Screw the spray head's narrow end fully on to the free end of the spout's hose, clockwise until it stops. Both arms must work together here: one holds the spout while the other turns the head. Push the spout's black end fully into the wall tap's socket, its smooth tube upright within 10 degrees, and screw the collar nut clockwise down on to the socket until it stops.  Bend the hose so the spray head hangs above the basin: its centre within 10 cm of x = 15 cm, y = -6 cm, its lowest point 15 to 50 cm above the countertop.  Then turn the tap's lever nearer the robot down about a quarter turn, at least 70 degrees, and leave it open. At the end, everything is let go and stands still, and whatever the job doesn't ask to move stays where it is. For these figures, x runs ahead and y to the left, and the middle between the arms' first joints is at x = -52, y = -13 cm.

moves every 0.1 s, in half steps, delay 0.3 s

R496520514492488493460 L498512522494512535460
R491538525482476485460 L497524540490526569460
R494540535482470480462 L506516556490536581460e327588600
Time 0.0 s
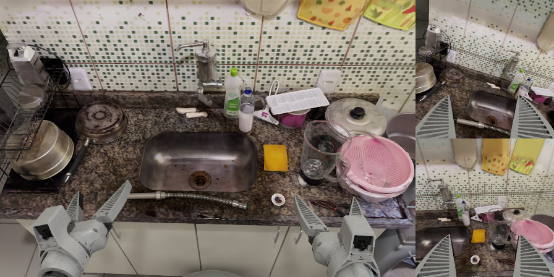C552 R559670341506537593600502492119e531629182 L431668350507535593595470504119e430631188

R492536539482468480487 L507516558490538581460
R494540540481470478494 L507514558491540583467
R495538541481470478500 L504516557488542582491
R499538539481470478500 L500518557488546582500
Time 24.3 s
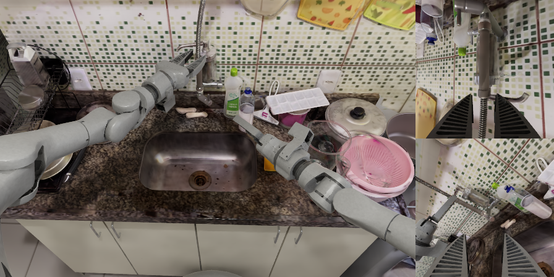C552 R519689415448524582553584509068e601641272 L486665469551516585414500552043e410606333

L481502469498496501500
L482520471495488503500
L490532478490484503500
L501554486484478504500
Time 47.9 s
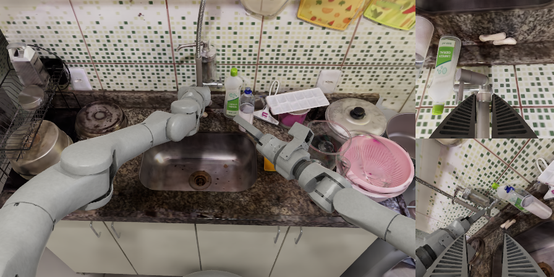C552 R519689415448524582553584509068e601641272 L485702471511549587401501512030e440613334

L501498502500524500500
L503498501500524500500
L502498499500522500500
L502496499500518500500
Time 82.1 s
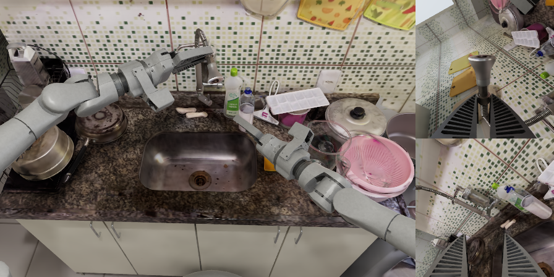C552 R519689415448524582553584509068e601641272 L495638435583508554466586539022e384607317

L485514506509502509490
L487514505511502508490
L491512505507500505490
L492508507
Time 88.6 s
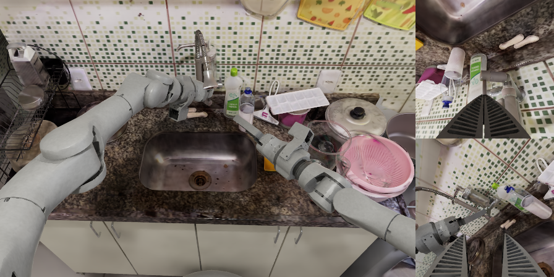C552 R519689415448524582553584509068e601641272 L497700463542564565416499555000e432605336

L478514478
L478516478
L481520478
L482520480
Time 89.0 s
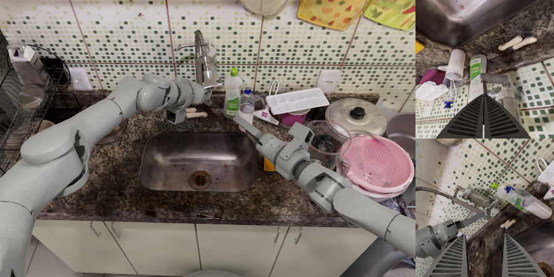C552 R519689415448524582553584509068e601641272 L494700460542564565416499555000e424606336

L486522483
L491520487
L495516491
L497510495
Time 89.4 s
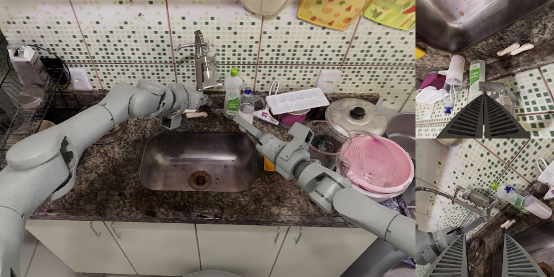C552 R519689415448524582553584509068e601641272 L490703456542564564416499555000e419608334

L497510495
L497512495
L497516495
L497516495
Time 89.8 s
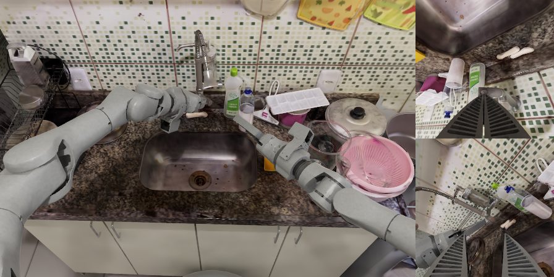C552 R519689415448524582553584509068e601641272 L489705456542564564416499555000e417609334

L497514495
L498510496
L499508498
L499506498
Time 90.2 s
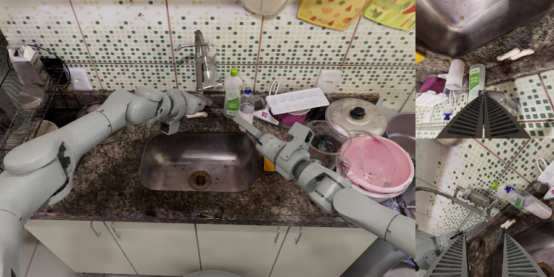C552 R519689415448524582553584509068e601641272 L489707455542564565416500555000e417610334

L498506496
L498506496
L498506496
L498504496
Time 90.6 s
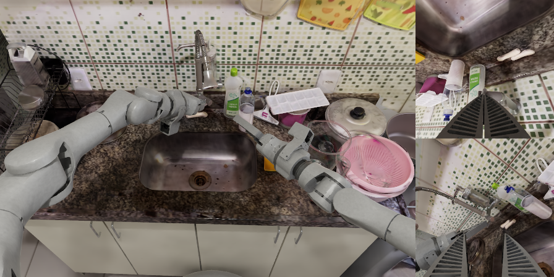C552 R519689415448524582553584509068e601641272 L489707455542564564416500555000e418610334

L499504498
L499504498
L499504498
L500500500
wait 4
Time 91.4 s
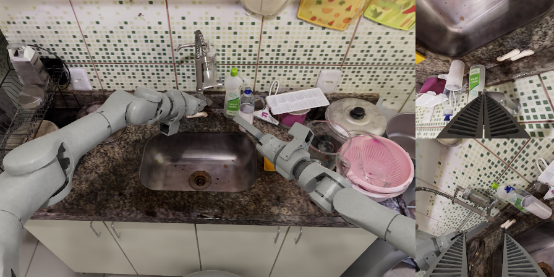C552 R519689415448524582553584509068e601641272 L489707455542564565416500555000e417610333

L490484485502500499500
L477468471
L462464457503498496540
L453468453504496495540
L462484464503496496540
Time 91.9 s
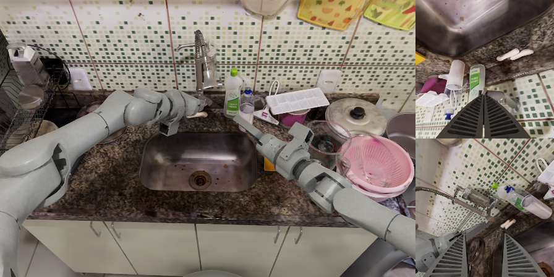C552 R519689415448524582553584509068e601641272 L487704452542563565416499555000e411610331

L460484465504496495526
L456476458508494493516
L452480454506494494506
L451482452505496493500
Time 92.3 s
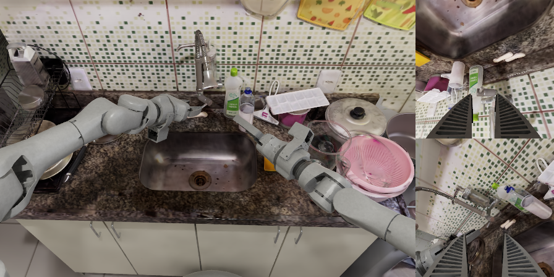C552 R519689415448524582553584509068e601641272 L481700445542561567415499553049e398610326

L452478454507496492500
L451480456506494494500
L468488472503496496500
L477488479503496496500
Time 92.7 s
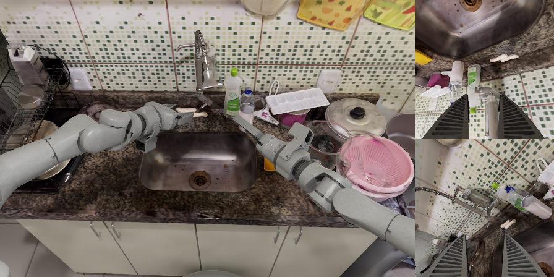C552 R519689415448524582553584509068e601641272 L472696436542556571414499551058e386610317

L479484479504496495500
L479486479504498495500
L481488486
L484488488503498496500
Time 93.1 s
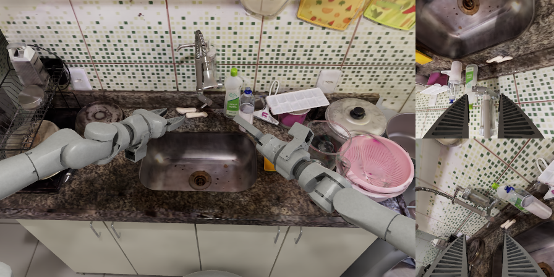C552 R519689415448524582553584509068e601641272 L465694430541553574413499549058e379609310

L491486491
L492490493
L493488495
L494488494
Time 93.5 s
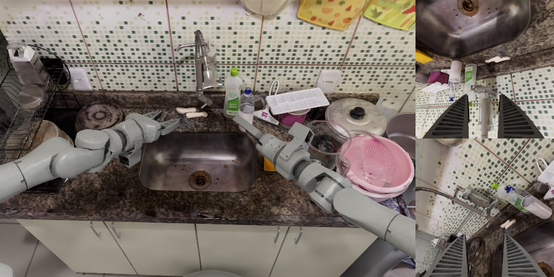C552 R519689415448524582553584509068e601641272 L462693426541552575412500548058e375608306

L495488496503498496500
L495490496e492506486
L496492497
L499504494
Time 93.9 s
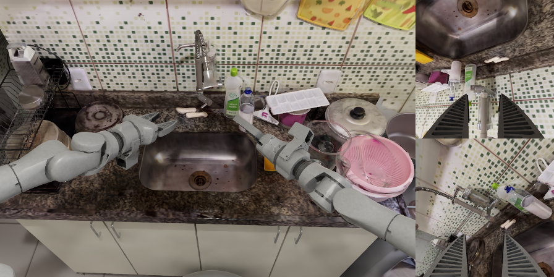C552 R519689415448524582553584509068e601641272 L460692425541551576412500548058e374607304

hold
L503496501
L503494501
L503496501
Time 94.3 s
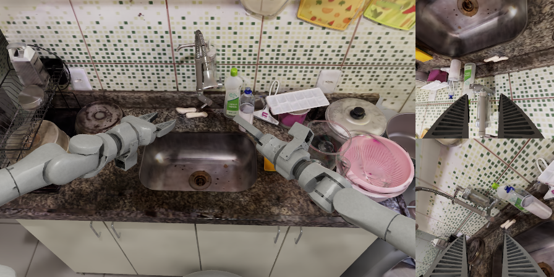C552 R519689415448524582553584509068e601641272 L459692424541550576412501547058e373608302

hold
hold
hold
hold
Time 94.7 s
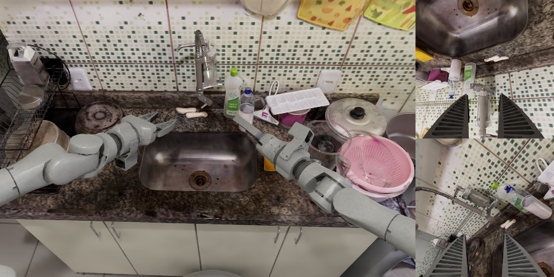C552 R519689415448524582553584509068e601641272 L459692424541550576412501547058e373608302

hold
hold
hold
hold
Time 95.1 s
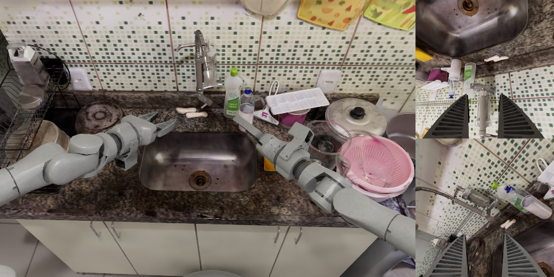C552 R519689415448524582553584509068e601641272 L459692424541550576412501547058e373608302

hold
hold
hold
hold
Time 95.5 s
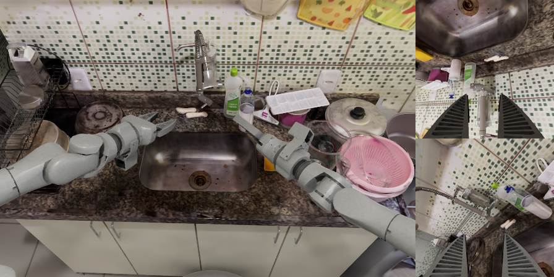C552 R519689415448524582553584509068e601641272 L460692424541550576412501547058e373608302

hold
hold
hold
hold
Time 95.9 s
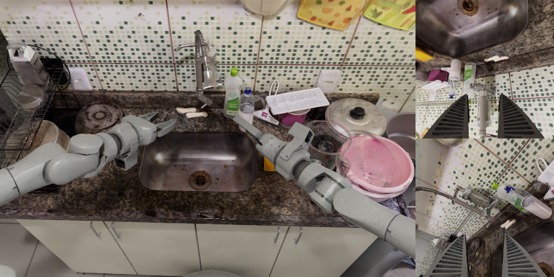C552 R519689415448524582553584509068e601641272 L460692424541550576412501547058e373608302

done
